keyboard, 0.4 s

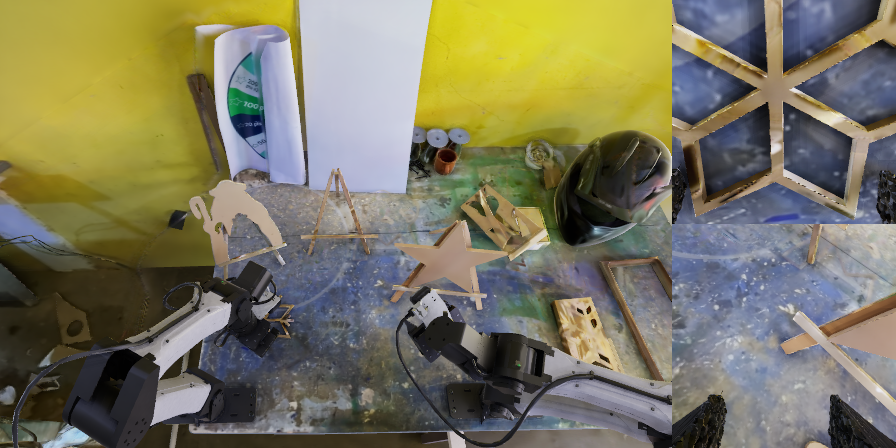R 161 815 255, -38 67 64, 78 -14 61, 53. L -212 939 249, 0 100 -1, 84 0 -54, 94. Camera 955, -1 86 51, 100 1 0

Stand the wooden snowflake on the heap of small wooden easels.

L> f1
